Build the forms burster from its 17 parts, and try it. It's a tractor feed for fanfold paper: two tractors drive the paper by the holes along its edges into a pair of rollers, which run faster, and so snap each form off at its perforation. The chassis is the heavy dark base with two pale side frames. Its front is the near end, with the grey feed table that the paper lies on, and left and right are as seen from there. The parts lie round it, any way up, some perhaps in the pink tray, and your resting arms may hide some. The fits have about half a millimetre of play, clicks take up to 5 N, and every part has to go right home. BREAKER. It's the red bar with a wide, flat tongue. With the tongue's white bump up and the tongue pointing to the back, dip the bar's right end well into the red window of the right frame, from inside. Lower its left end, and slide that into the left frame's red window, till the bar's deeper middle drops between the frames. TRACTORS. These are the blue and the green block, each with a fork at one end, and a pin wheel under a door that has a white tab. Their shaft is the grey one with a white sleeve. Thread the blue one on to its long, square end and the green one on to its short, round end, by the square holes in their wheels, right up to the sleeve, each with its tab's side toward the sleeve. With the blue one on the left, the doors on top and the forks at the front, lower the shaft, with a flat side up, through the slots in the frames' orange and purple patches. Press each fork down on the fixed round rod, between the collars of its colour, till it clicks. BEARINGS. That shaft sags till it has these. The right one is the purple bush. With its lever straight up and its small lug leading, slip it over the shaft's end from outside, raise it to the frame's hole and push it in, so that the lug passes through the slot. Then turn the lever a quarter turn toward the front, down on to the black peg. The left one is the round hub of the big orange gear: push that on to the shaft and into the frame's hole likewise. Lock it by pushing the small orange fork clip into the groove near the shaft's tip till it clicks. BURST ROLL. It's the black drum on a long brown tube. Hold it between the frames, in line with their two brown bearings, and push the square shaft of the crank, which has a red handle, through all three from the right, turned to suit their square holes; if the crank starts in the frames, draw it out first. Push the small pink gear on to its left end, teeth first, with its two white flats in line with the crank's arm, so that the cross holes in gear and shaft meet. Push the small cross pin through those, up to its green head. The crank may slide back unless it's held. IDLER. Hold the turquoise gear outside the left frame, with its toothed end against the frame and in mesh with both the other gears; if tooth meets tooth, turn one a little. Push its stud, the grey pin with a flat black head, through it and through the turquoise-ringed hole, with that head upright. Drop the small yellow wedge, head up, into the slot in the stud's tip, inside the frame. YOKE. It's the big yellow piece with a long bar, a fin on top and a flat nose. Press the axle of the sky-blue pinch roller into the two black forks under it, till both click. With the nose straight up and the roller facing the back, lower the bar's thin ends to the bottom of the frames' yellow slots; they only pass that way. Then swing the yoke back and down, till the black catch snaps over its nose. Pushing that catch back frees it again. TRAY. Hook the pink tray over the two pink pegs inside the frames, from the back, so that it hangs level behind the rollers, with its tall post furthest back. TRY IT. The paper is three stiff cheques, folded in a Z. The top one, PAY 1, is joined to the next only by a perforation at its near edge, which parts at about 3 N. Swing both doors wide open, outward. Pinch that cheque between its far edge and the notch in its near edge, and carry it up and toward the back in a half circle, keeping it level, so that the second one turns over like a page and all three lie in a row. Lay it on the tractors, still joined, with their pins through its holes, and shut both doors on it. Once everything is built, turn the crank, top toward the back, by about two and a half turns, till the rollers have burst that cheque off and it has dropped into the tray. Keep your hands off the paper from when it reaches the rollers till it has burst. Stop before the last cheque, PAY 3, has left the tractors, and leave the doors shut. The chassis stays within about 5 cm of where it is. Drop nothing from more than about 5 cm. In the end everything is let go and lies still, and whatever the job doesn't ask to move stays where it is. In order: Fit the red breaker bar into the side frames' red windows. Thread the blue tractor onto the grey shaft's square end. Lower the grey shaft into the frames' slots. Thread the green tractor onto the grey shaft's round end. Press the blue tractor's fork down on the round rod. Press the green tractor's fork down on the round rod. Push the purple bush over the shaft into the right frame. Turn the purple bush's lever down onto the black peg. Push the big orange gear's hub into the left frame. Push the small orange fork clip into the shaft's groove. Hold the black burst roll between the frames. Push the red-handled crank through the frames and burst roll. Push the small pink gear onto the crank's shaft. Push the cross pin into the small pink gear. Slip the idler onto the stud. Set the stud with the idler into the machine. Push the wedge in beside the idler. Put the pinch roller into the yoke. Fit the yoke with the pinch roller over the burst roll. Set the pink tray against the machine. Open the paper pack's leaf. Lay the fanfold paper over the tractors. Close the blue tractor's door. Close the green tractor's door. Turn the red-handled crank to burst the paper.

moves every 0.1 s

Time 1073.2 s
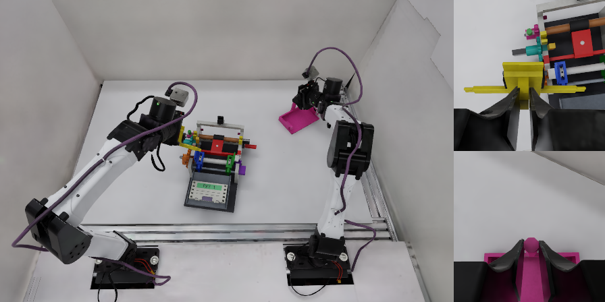C558 R571713449454540579586498551015 L461678382512571570594515468012

L536487540527497495490
L540486537528497493490
L542483535530496491490
L535481530526495491490
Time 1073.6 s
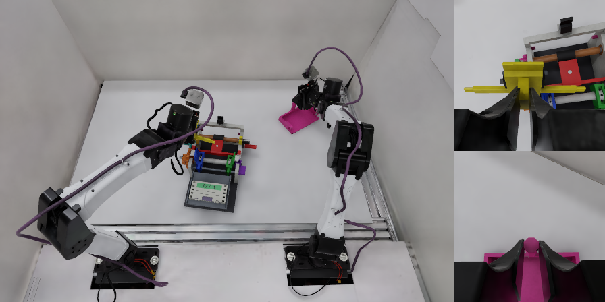C558 R571713449454540579586498551015 L472680389514557581593520470012

L538481525528494488490
L539479521529493485490
L542482513531493482490
L544483506532493480490
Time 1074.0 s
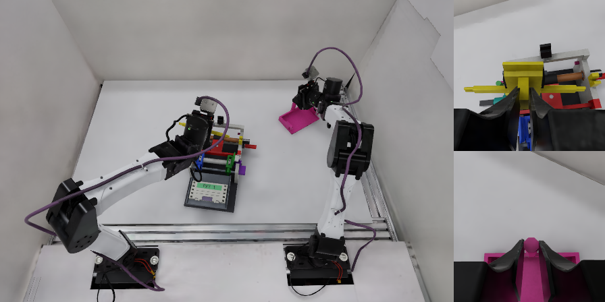C558 R571713449454540579586498551015 L484681392516539591595519475012

L533491503528493480490
L521495503524492481490
L509492505518493483490
L503491506514494486490
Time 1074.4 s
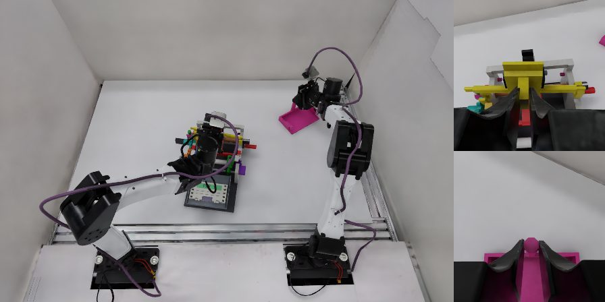C558 R571713449454541579586498551015 L490686391516524596597514481012

L502492504511496488490
L502496502509497490490
L502499501507498492490
L503500500506499493490
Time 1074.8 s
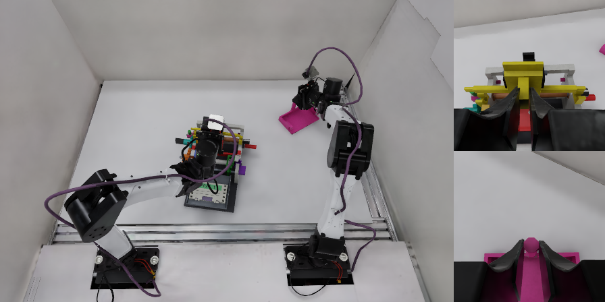C558 R571713449454541579586498551016 L490688392514519597598511483012

L503498500506499493490
L503498500505499494490
L503500500505499494490
L503502500505499495490
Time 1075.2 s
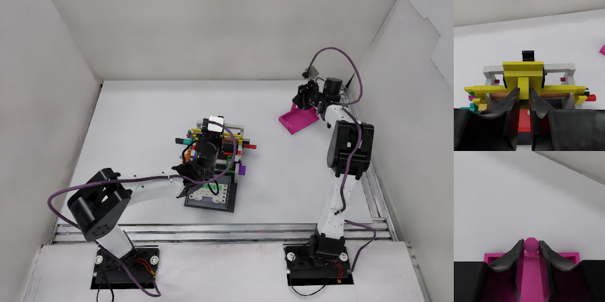C558 R571713449454541579586498551016 L490689393514518597598510484012

L502503499505499495490
L502500499504499495490
L502496499504500494490
L503493499504500494490
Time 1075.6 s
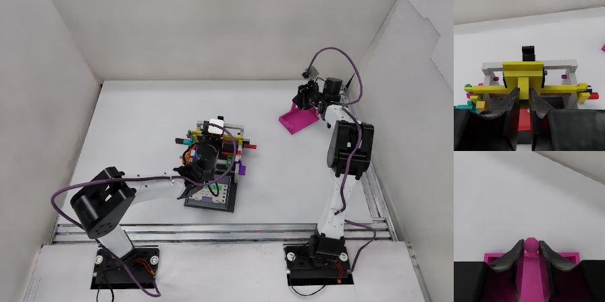C558 R571713449454541579586498551016 L490692392514518597598511484012

L503493499505500494490
L503493499504500494490
L503493499504500494490
L503493499504500495490
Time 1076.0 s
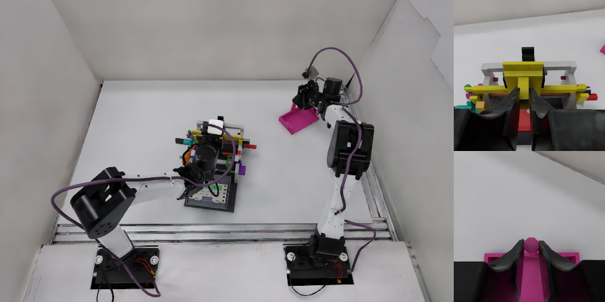C558 R571713449454541579586498551016 L490691392514517598598510484012

L502494500503499496490
L501495500502499497490
L500496501
L500497501
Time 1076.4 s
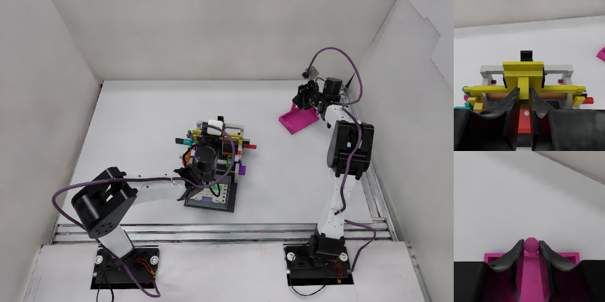C558 R571713449454541579586498551016 L491690392514514598599507485012

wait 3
L501500500
L501501499
L501502498501500500490
L501503498
L501504498
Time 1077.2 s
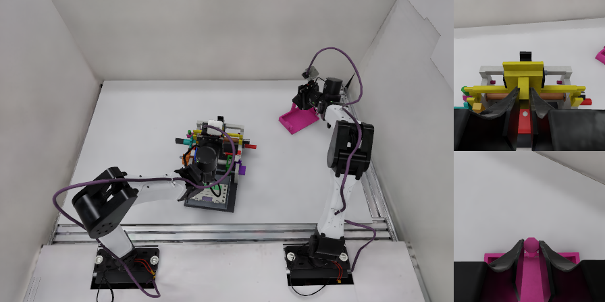C558 R571713449454541579586498551016 L491690392514513598599506485012

L499505498
L498505498
L498505498
L499505498
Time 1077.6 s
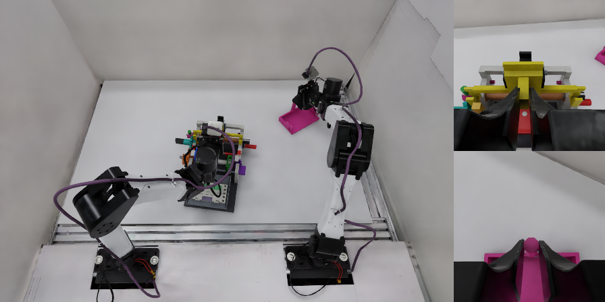C558 R571713449454541579586498551016 L491690392514512598599506485012

L499504498
L499504498
L499503499
hold
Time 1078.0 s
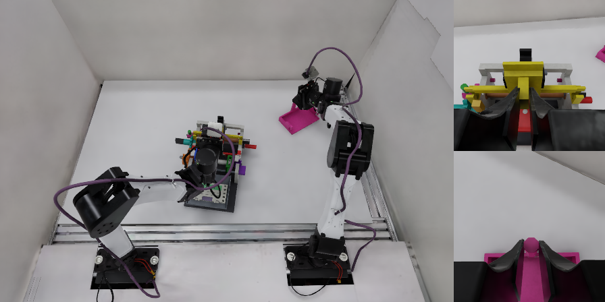C558 R571713449454541579586498551016 L491691391514513598599506485012

hold
hold
L500501500
L500502500
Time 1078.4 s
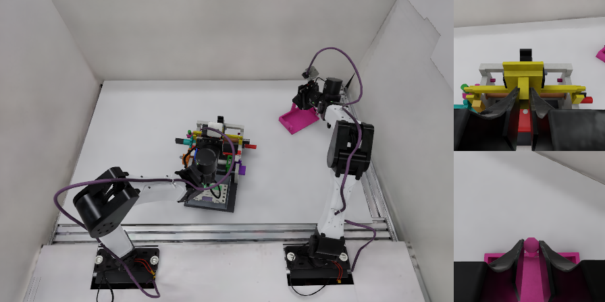C558 R571713449454541579586498551016 L491691391514513598599507485012

L500504500
L500504500
L500503500
L500502500
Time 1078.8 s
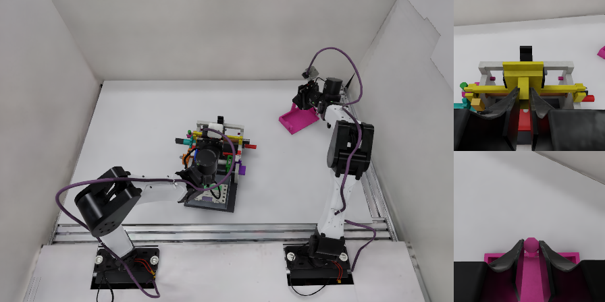C558 R571713449454541579586498551016 L491692391514513598599507485012

L500502500
L500503500
L500503500
L500503500
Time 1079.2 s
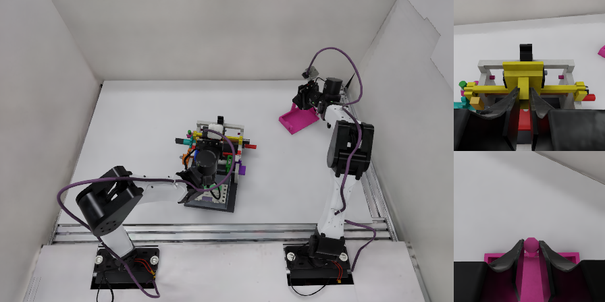C558 R571713449454541579586498551016 L491693391514513598599507485012

hold
hold
hold
hold
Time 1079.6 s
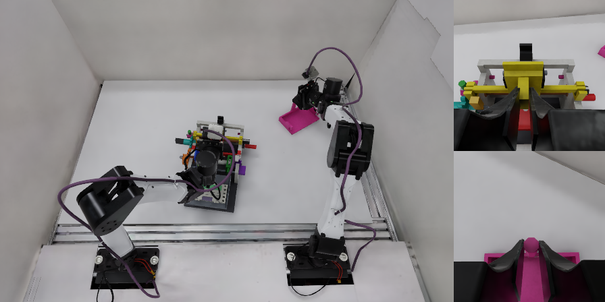C558 R571713449454541579586498551016 L491694391514513598599507485012

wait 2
L500501500
L500502500
L500504500
L501506500
L501507500
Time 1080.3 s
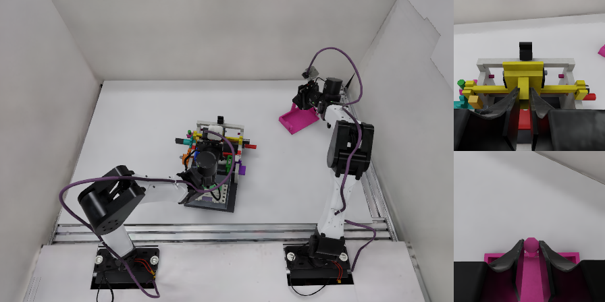C558 R571713449454541579586498551015 L491695391514513598599507485012

L500507500
L500506500
L500505500
L500505501
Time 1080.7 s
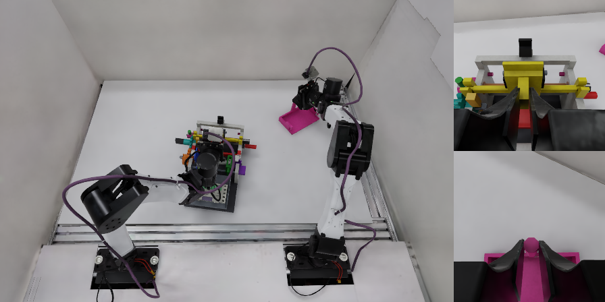C558 R571713449454541579586498551015 L491696391514513598599507485012

L500507500
L500508500
L500508500
L500508500
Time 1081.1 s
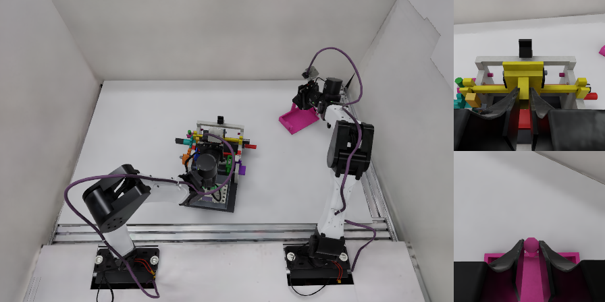C558 R571713449454541579586498551015 L491696391514511598599507485012

L500508500
L500508500
L500508500
L500508500
L500500500500500500490
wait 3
L500501501497500500505
L500503502494500501500
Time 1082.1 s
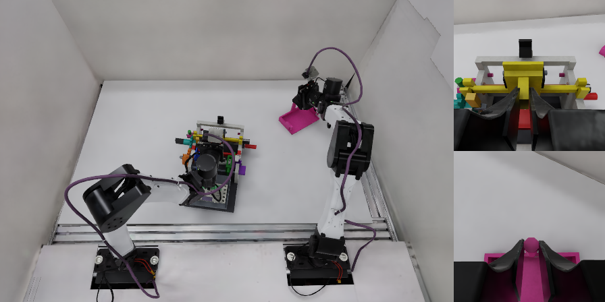C558 R571713449454541579586498551015 L491696391514511598599507485012

L501502504489501502500
L501501506483500503500
L502501507479501503500
L502501507477502503500
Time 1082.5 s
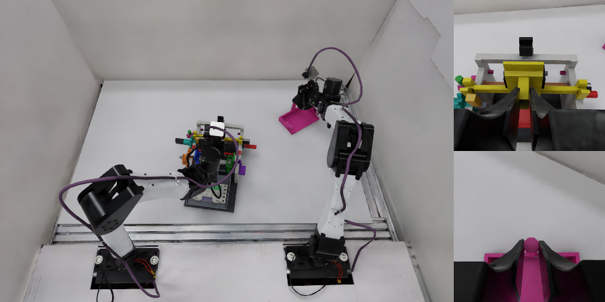C558 R571713449454541579586498551015 L491696393511522597599507487012

L502502507476503503500
L502502507476503503500
L502503507476503502500
L502503506476503502500
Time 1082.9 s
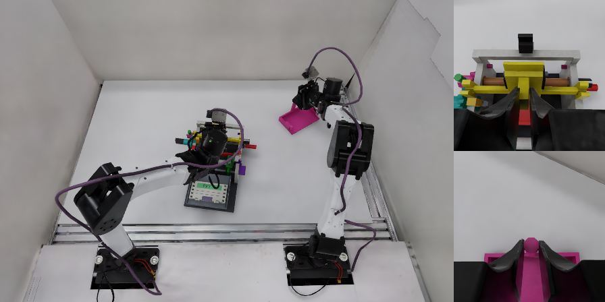C558 R571713449454541579586498551015 L492696395511541590599507485012

L501504506477503502500
L501504505477502502500
L501504505478502502500
L501504505478502502500
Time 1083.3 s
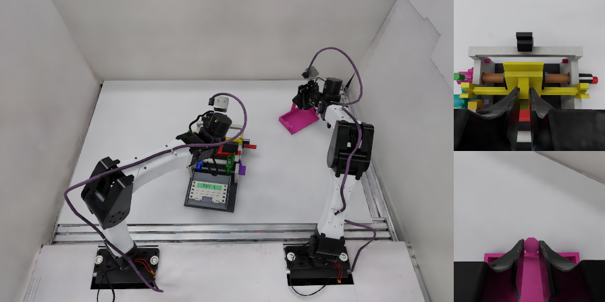C558 R571713449454541579586498551015 L492697398510559580598507483012

L502504504479502501500
L502504504479502501500
L502503504481501501500
L502503505482501501500
